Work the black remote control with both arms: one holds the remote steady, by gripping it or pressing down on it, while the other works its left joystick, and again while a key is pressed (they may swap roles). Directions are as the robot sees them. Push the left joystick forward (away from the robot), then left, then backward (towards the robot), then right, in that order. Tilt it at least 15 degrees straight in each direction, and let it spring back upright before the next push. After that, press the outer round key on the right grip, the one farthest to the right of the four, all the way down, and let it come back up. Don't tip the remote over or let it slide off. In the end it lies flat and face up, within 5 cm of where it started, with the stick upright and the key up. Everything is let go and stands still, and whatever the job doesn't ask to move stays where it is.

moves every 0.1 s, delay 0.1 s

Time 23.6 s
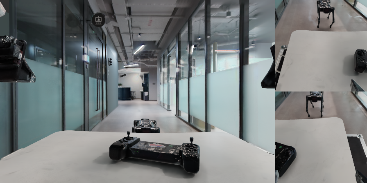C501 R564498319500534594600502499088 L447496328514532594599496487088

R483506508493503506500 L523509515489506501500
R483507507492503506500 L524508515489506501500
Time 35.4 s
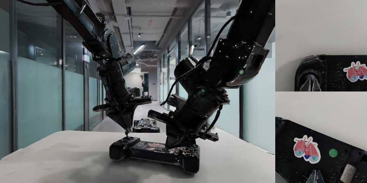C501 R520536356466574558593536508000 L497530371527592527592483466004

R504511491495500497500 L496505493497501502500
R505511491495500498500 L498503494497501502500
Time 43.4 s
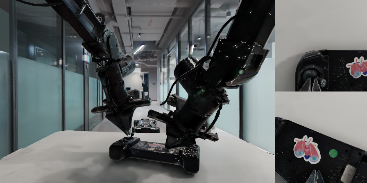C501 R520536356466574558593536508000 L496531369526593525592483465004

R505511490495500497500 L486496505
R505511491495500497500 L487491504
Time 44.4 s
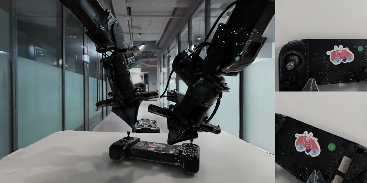C501 R522531354473580553596529506000 L503526362528593524592482464000

R513479497499501492500 L502516500
R512484498500501492500 L497517500
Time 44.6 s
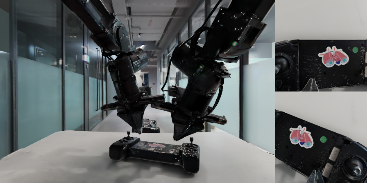C501 R526530350480585548598521504000 L505530362527593524592482465000

R512486500500501492500 L497516501
R512485500501501492500 L497518501
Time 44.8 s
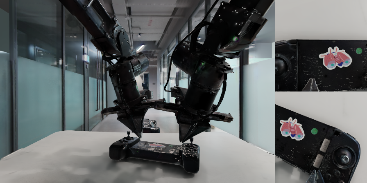C501 R529530348486588545599514504000 L505533362527593525592482465000

R506485504503501496500 L497513501
R503488507503501497500 L496508501
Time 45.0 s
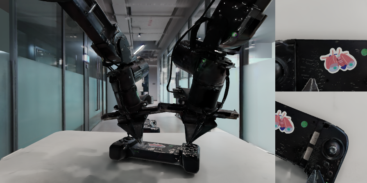C501 R532530346491590542600509503000 L505536362527593524592482465000

R501490508503501497500 L495506500
R500492509504501497500 L494506499
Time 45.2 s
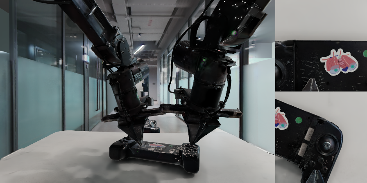C501 R533530346494591541600506503000 L505536362527593525592482465000

R500494508504500498500 L493506498
R499494509504500498500 L492507497
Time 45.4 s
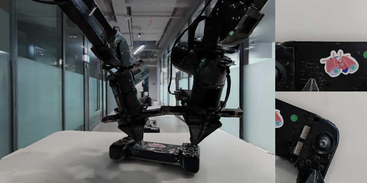C501 R534531345496592539600503503000 L505536362528592526592482465000

R500494509504501498500 L492508496
R500494509503501498500 L491509496499499503500
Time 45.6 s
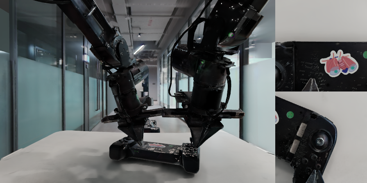C501 R535532344499593538600500503000 L505536362529592526592482465000

R498492510504501499500 L491509496498499503500
R496490512505501501500 L491509496498499503500
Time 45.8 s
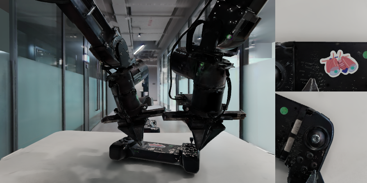C501 R536533343501593536600498503000 L505536362529592527592482464000

R495489512506501502500 L492509495498499503500
R494488513506500503500 L492509495498499503500
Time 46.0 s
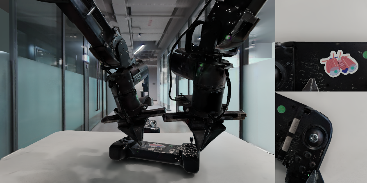C501 R536533343502593536600497503000 L505536362529592527592482464000

R494488513507500503500 L491509496497499504500
R494488513507500503500 L491509496497499504500
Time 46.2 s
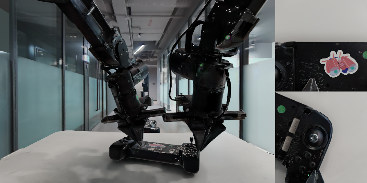C501 R536533344501593536600498503000 L505536362529592527592482464000

R495490511506501502500 L491509495497499504500
R497493507503501501500 L492509495498500503500
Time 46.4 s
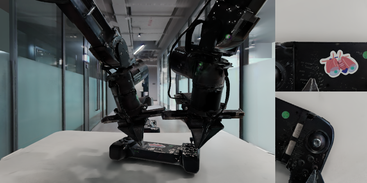C501 R535532345500592539600499502000 L505536362529592527592482464000

R498495504 L493508495498500503500
R499497501 L494507495497500503500
